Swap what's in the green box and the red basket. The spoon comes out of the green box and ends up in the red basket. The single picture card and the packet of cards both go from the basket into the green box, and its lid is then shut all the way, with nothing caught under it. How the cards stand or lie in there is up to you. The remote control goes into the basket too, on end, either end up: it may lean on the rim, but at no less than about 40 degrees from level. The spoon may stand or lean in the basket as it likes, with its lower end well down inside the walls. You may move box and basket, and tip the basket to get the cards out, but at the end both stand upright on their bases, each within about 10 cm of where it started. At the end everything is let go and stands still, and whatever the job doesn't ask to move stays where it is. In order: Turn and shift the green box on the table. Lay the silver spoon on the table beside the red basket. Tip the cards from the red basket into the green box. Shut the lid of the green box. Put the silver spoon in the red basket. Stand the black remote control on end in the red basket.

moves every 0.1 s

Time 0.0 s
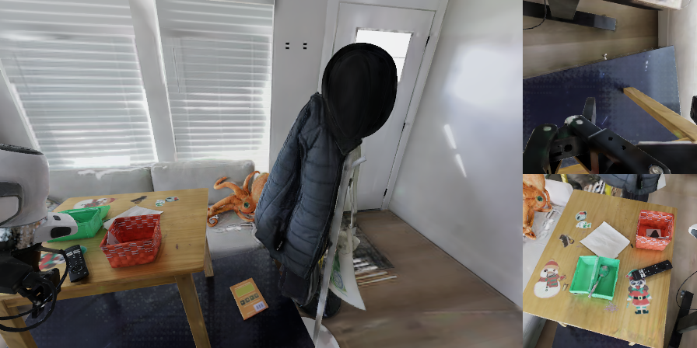C523 R376611324477595479404474488088e399510224

R498494514501499499492
R495489528502499498492
R493484541503498497494
R493486538502498497500
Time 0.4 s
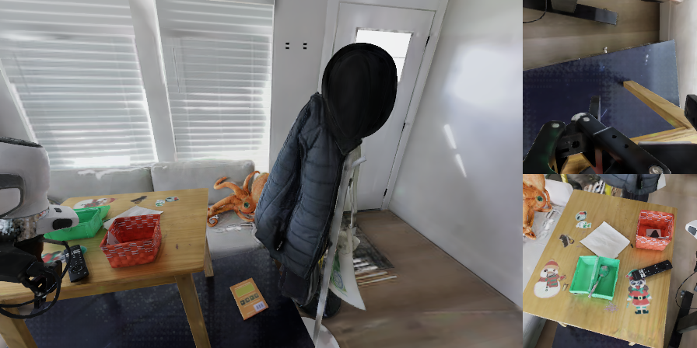C523 R375608330477596482404475486080e399509227

R492486541502499496493
R492485545502499496493
R492482550503499495494
R494485541502499496500
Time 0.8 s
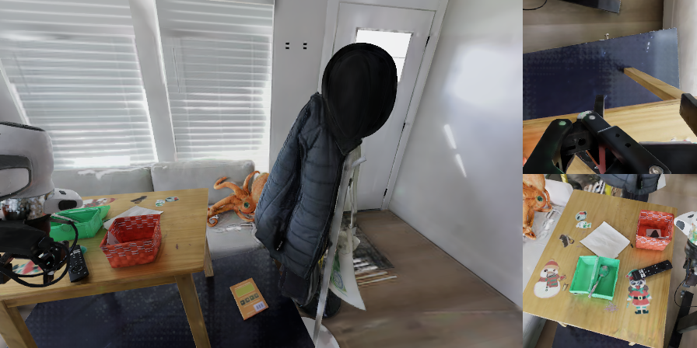C523 R372604340480597484404477484072e397506235

R494486543502499495492
R495485545502499495492
R494483550503499494493
R495486542502499495500
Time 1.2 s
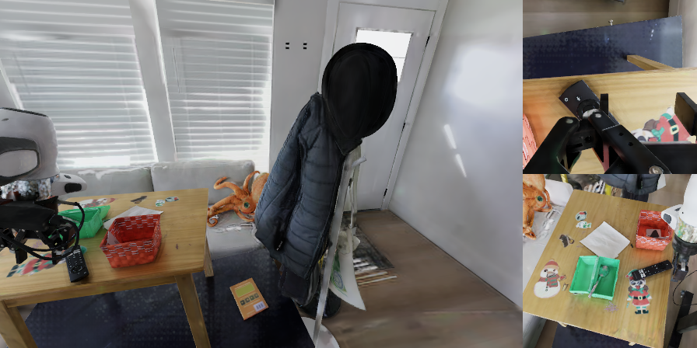C523 R370599351482598487404480482064e396505244

R494485543502499495492
R494484545502499495492
R493482549503499495494
R494485541502499496500
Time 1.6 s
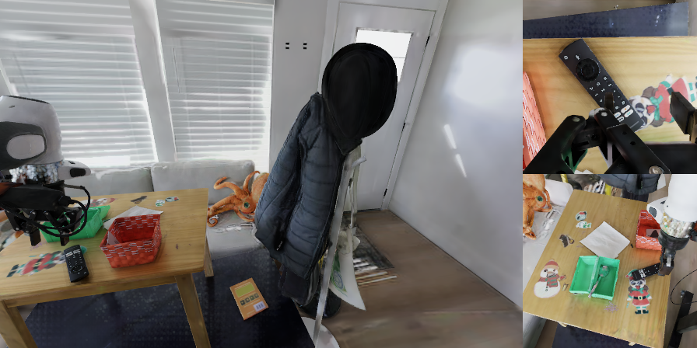C523 R368595362485598490403484480056e394504252

R494485542502499495492
R494484544502499495492
R493481548502499495493
R494484539501499495500
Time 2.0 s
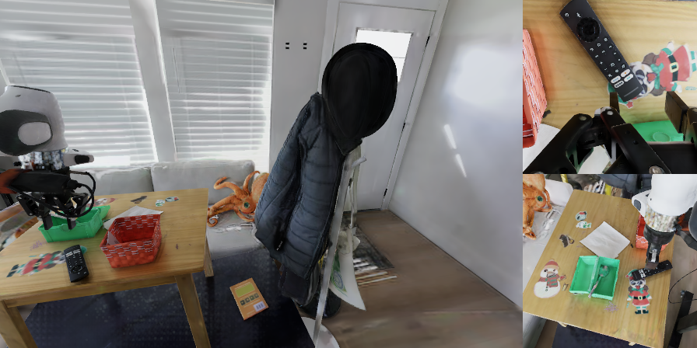C523 R365591374488599494403487478048e393504261

R494483540501499495492
R494482542501499495492
R494481544501499495494
R495483538500499495500
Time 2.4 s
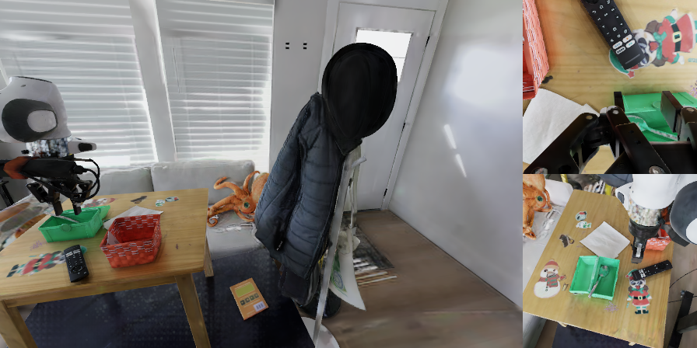C523 R363587384491600497403490476040e391505269

R496485535500499496492
R496487531500500496492
R497488528500500496494
R497488524500500496500
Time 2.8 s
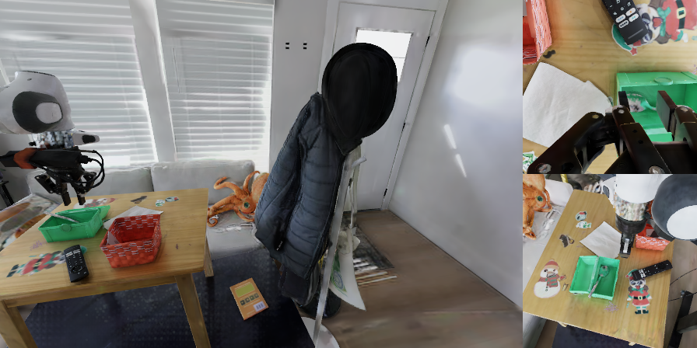C523 R362584392493600498404493475032e390507276

R498489521500500497500
R498491518500500497500
R499492515500500497500
R499492514499500497500
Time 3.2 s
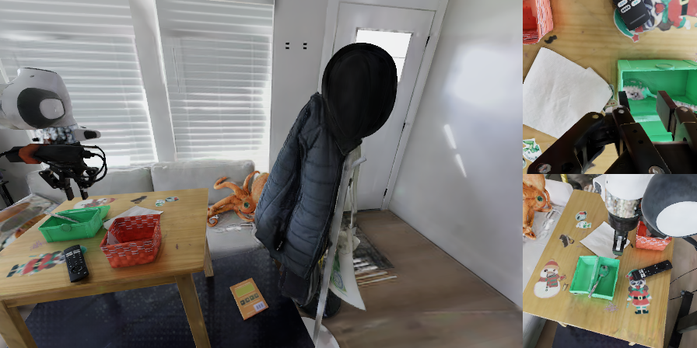C523 R361583397494600499404494474032e389508280

R499492513499500497500
R499492513499501497500
R500493511500501497500
R500494508
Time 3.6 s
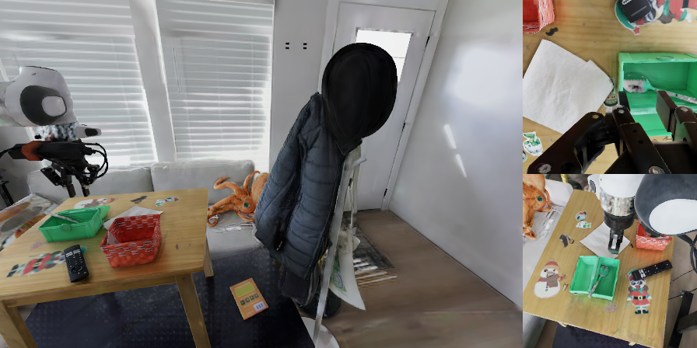C523 R360582399495600500404495474032e389509282

R501495505
R501495503
R501496503
R500496503
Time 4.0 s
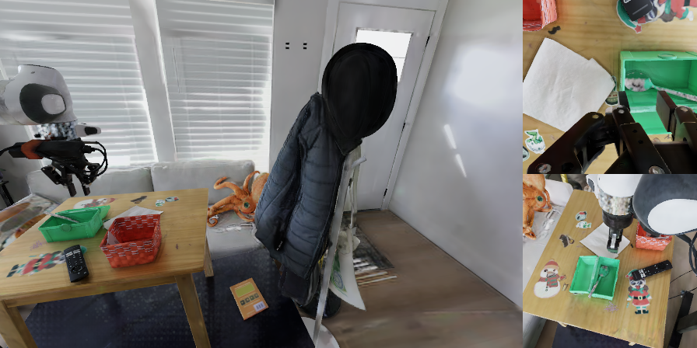C523 R361581400496600500404496474032e389509283

R500498502
hold
hold
hold
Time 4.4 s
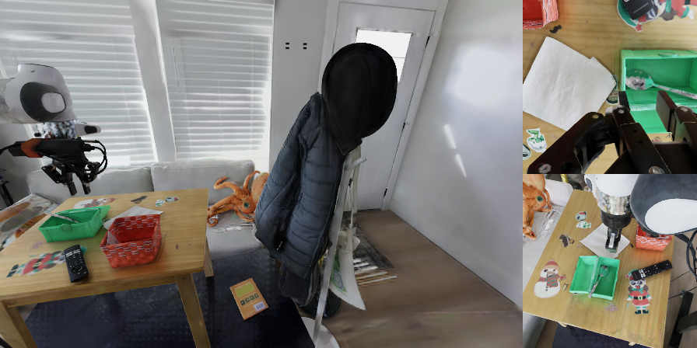C523 R361580401497600499403497474032e388510284

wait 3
R504512504
R507525509500501500500
R507537509
R505546508
